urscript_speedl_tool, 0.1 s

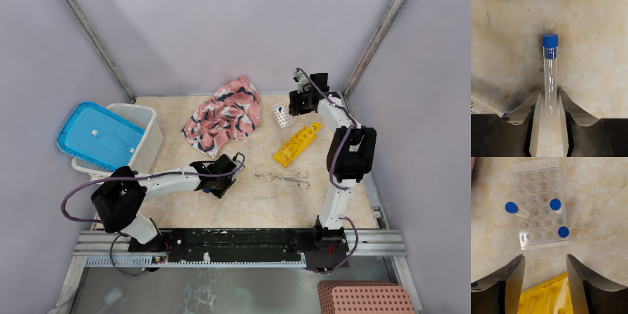R 246 740 647, -25 72 65, 95 5 31, 43. L -88 842 305, 25 93 25, 70 0 -72, 19. Camera 859, -3 87 48, 100 3 0

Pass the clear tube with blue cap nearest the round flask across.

speedl(in_tool([-0.023, -0.109, -0.052, 0.26, -0.09, 0.18]), a=5) # right
rq_move(128) # right
speedl(in_tool([0.004, -0.004, 0.001, 0.00, 0.00, 0.00]), a=5) # left
rq_move(207) # left
